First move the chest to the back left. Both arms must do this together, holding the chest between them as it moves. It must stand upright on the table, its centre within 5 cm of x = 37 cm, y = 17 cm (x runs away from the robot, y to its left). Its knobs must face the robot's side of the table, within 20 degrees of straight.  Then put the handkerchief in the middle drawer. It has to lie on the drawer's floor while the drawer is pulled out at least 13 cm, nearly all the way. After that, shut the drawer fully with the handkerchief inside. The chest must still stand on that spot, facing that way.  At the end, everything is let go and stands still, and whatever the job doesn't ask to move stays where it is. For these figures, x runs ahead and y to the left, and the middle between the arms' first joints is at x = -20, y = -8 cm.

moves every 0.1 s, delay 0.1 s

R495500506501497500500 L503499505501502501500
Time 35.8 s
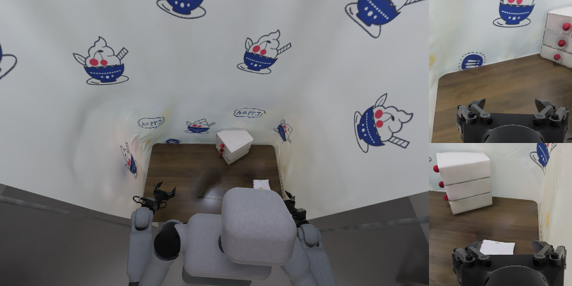C562 R602790324485560579598500519090e607719176 L435787337523560577595504468089e425744192

R490500512502494499500 L506498511502505503500
R480498525504487498500 L515497523503510506500e464499521
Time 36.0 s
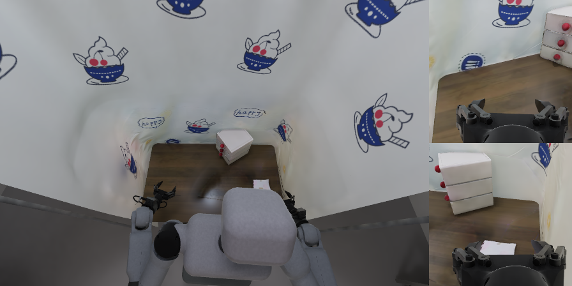C562 R601790325483559579598499521090e608720177 L435786338524559577594505467089e423744193

R471497535506482498500 L520496531504514508500e451499532
R465494543507479498500 L525495536505517509500
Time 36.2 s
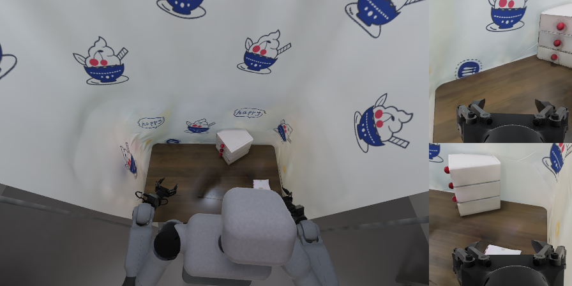C562 R596790330476557579595497531090e615723182 L438786343527559576591511459089e416744199

R462492544506479497500 L525496539506517510500
R460488545507479496500 L526495540506518511500
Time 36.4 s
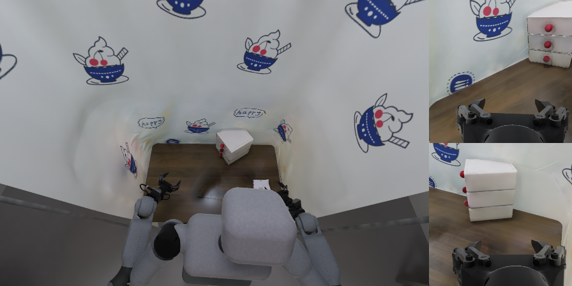C562 R589789339466554577590495543090e624726191 L444784350532557575584519449089e406745208

R458485544507479496500 L525495540506518511500e451490559
R457479542506481496500 L524495540506518510500e454484562
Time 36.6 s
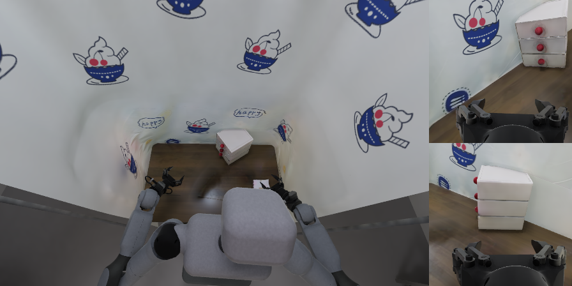C562 R582787347457552574583491555090e634728203 L449783358538556573575528440089e397744219

R456474540506482496500 L524497539505517510500
R456465536505485494500 L523497540505517511500
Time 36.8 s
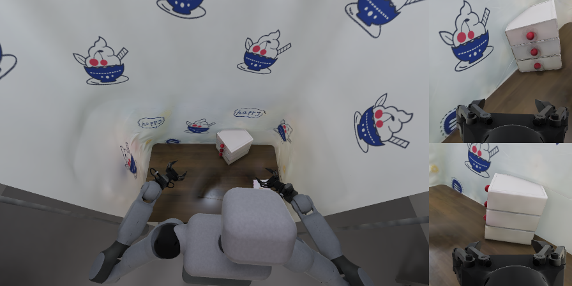C562 R573783355449550570575487565090e642728217 L455782366543556571565536432089e389741232

R459459532504488492500 L524496540506518511500
R464447522502492490500 L522496540506517511500
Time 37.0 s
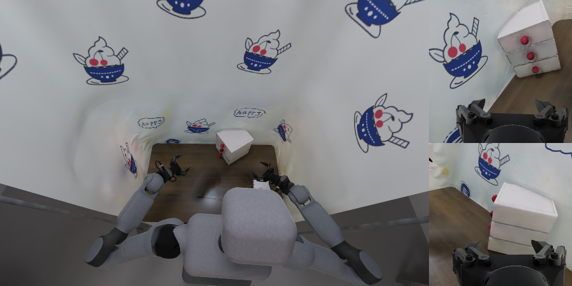C562 R565776362444550566569483571090e649723231 L461780374548556568553543427089e384737246

R471442513500495487500 L522497540506517511500
R488440502499497482500 L523496541506517511500
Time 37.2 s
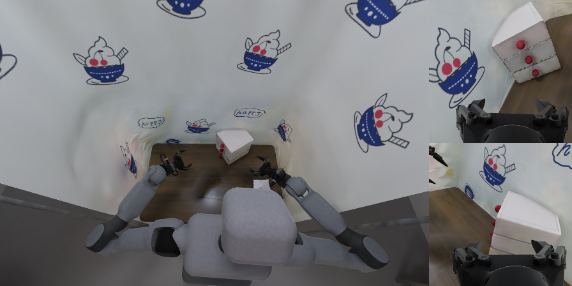C562 R559766367445553564566481573090e653710243 L466779381552557564539551423089e382736259

R507451491495498474500e492404526 L523495542506517511500
R518456494496494477500e485418509 L524494542506517510500
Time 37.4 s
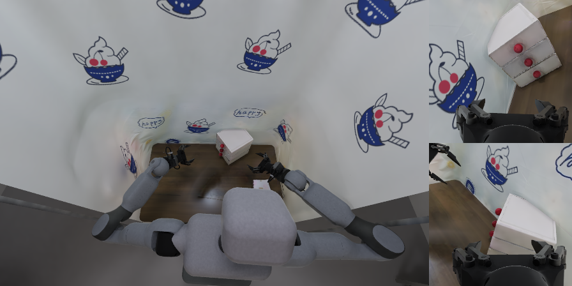C562 R558757365452564560562476575090e654691252 L471779389555558560525557422089e384739270

R532472497496491476500 L523494542506516510500
R539491505495492477500 L523496541505516510500
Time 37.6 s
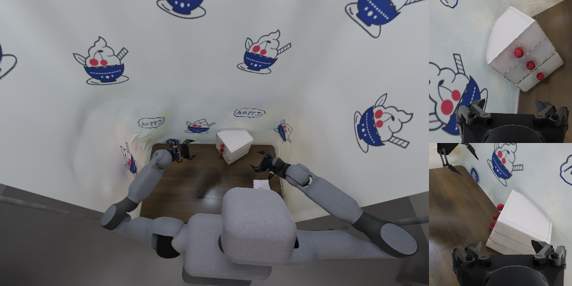C562 R561750363459573554553471580090e651676254 L476777397558560555510562422089e389743280

R536502510495492478500e465428518 L523497540505517511500
R514521522494504484500e458436548 L522500540506517511500
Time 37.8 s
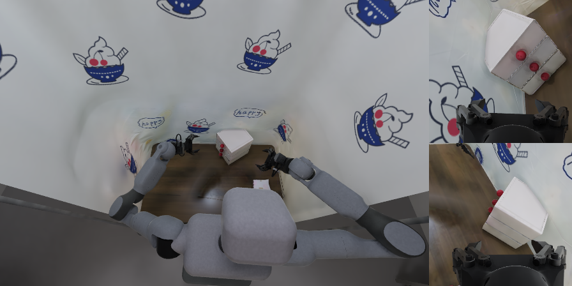C562 R568749363467581549544467584090e646664256 L482776404560562550496566425089e395746291

R496534532494516488500 L522501538506516510500
R479543530493517492500 L522505535505516510500
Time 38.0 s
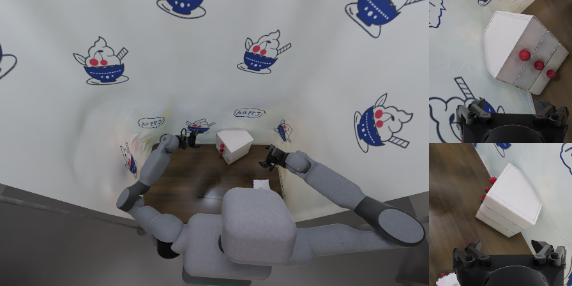C562 R571752370478585548547466581090e639652266 L487776412562564546481569430089e401746301

R474543531493517493500e437477584 L522506534505517511500
R474542532494518494500e426481579 L522510532505517511500
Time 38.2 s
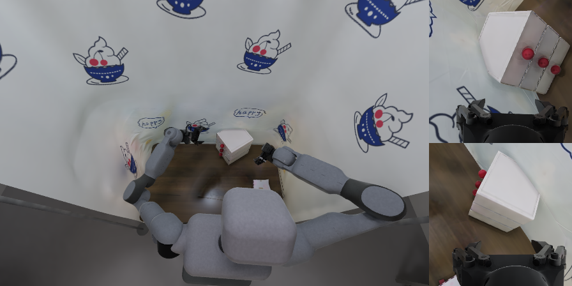C562 R567760376488588547557468575090e630648282 L492777418562567541467570436089e407745310

R475539534496518493500 L521513530505516511500
R477538533496518495500 L520519524505515511500
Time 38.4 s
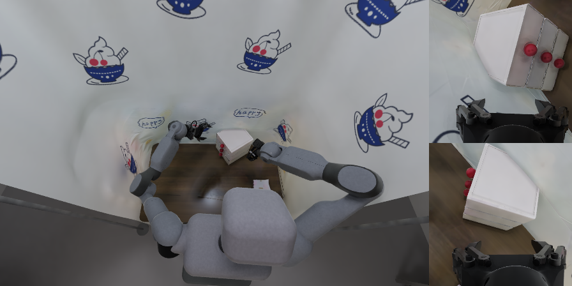C562 R563767383498590544567468567090e617645297 L498778424562569536454570445089e414743318

R477537532497518497500e432510551 L519521520505514510500
R488526523499513500500e453505530 L513519513503510507500
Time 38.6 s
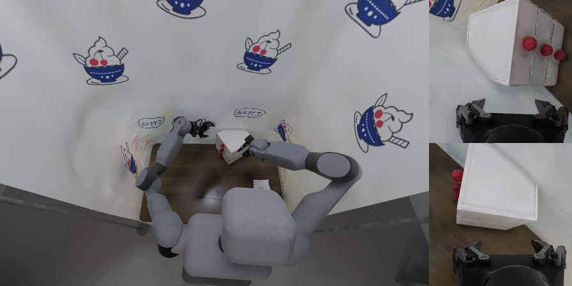C562 R559774390506591542576469558090e605646309 L502782429561572533443568454089e420741323

R499515514500506501500 L508514508501506505500
R504506506500503501500 L502508504500503503500
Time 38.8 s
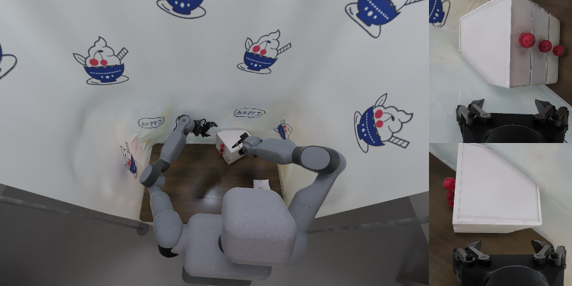C562 R557779394509591541580469552090e597647314 L505785431560574530438567459089e424740327

R501503502 L501503501
hold
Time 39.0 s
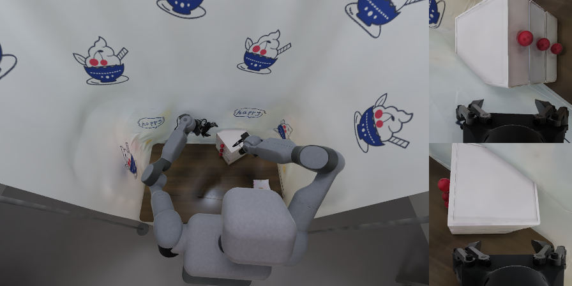C562 R558780395509591541581470551090e597648315 L506786431559575529436566460089e426740328

hold
hold
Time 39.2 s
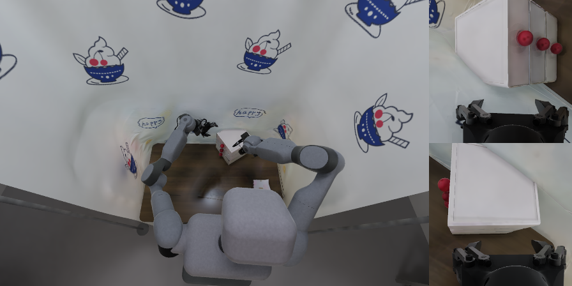C562 R558780395509591540581470551090e597648315 L506786431559575529436566460089e426739328

R500511502 L505508504
R499521504 L510515508499501499500
R499540504 L518523508497502498500
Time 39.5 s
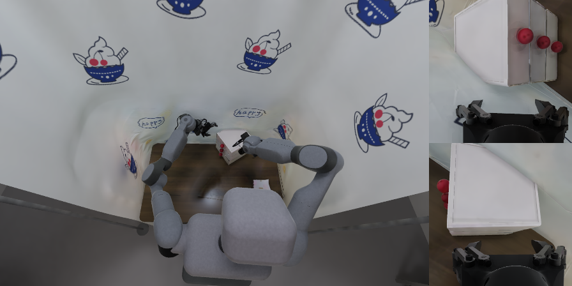C562 R557782396508591541581470550090e596650317 L507788432559575529436566461089e428740328

R498552506500499500500 L520527509497501498500
R496546506 L520525505497502498500
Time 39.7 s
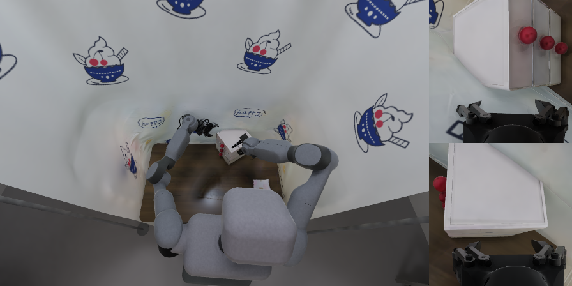C562 R557789398508590542581470550090e595654320 L511792434561574527436566460089e432740330

R495532507 L520523500496502498500e518493511
R491513512 L514514497497501499500e507492507
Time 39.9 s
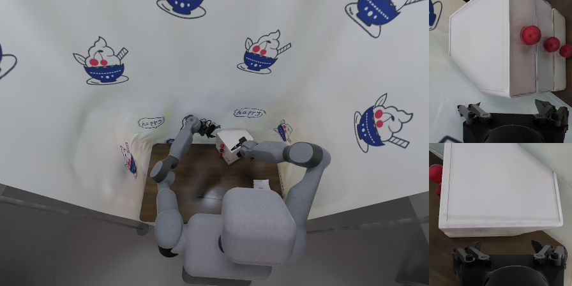C562 R557798399508591541581470551090e593660325 L516797434563574524437567460089e437740332

R490505512 L509509492498502500500
R494500510499496500500e503507502 L504503492498499499500
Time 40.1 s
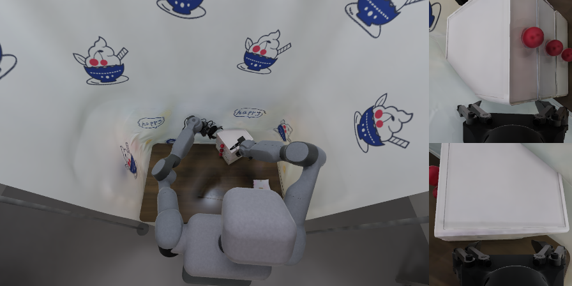C562 R555800401508591541581470551090e592663326 L518799434563574522437566459089e438738333

R499500508500492500500e510505499 L502502491497496498500
R504498512501486501500 L501502484496491496500
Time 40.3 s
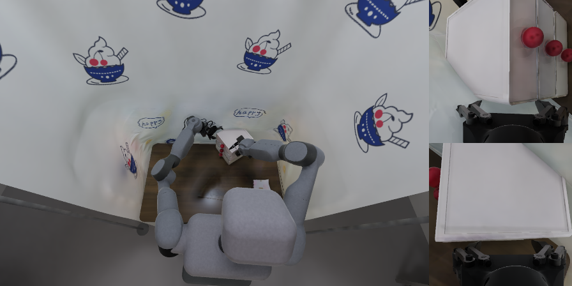C562 R555801402508591540578469555090e592664327 L517800433563574523438566457089e437739332

R509498514500480501500 L500500479494488494500
R513497518500478500500 L502499474494486492500e472517476
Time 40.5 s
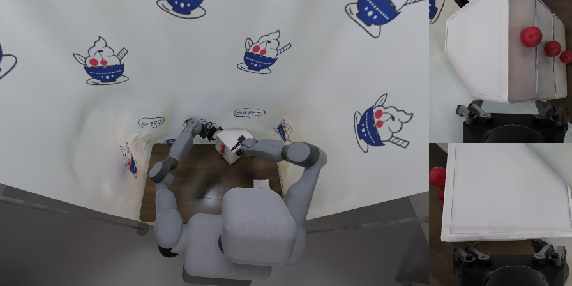C562 R555801404502591540570470564090e594664326 L516801430562574526444565449089e433742329

R513496521501477500500 L504497475495485491500e473518473
R511496522501476500500 L506498473496486491500
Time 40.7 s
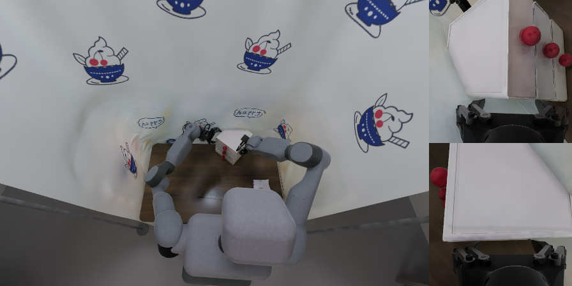C562 R558801407495592540558470576090e597664325 L514801426563572530454565440089e427745325

R510497522500477500500 L509497473496486490500
R508498523500477499500 L511496473498485489500
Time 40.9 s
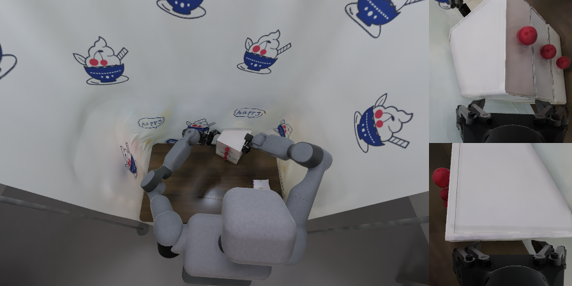C562 R560801411488592538544470585090e598664325 L514801422563570535465565433089e422749319

R505499523500476499500 L512495474499485489500
R502499522500475499500e502519507 L514496473499486489500
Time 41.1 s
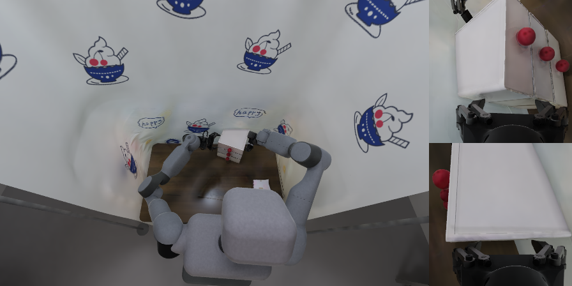C562 R561800415482592535528470591090e597666326 L515801418563566542478566428089e419753313

R500500522501476499500e502524509 L515496475499485489500
R495500521501476501500 L517496476500485489500
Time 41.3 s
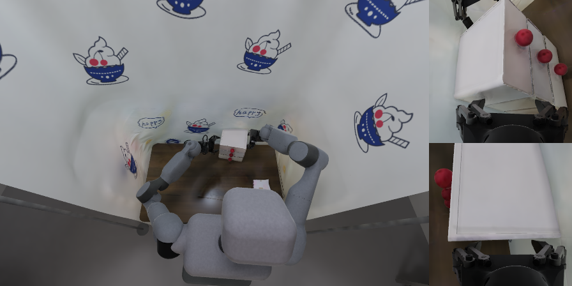C562 R562800419477592531510470595090e597670328 L516801413562562549491567426089e417757307

R494501520500476500500 L518496477501485489500
R492501520500477499500 L519495479502486490500
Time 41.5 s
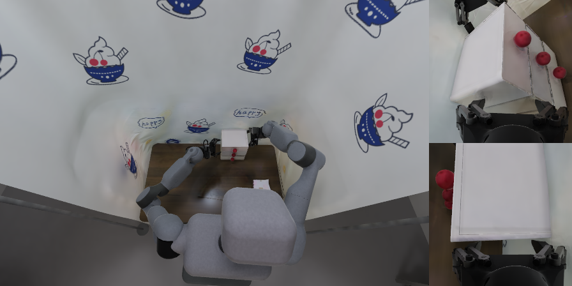C562 R562800423471592527494470595090e597675330 L518801409559558556505567426089e417762301

R490502519500477499500 L520495481503486490500
R485502511500483501500e489532510 L511495484502489493500e514522473
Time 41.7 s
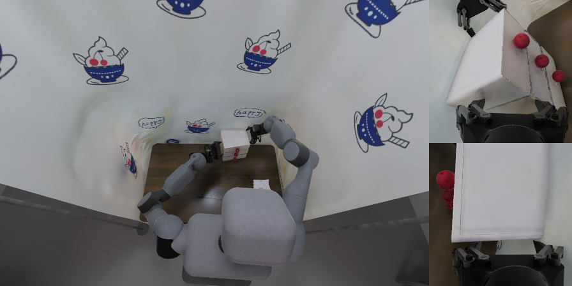C562 R562799427468592522478470593090e594681332 L521801406556553563517567428089e418766295

R480503505500489501500e493524506 L502496486501493496500e510516477
R467502494499494504500 L482495489500494500500
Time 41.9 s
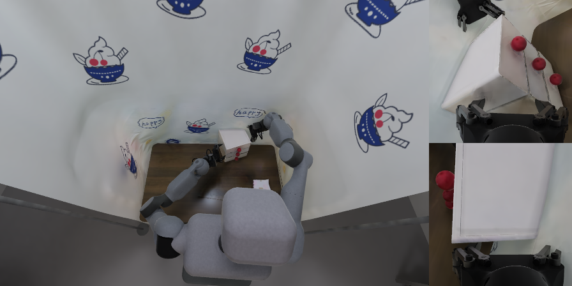C562 R560800429466592519468470590090e592686334 L522801402554551567525567430089e420770290

R458501487498496506500 L468496487499494503500
R447501480497497507500 L456496485499494506500
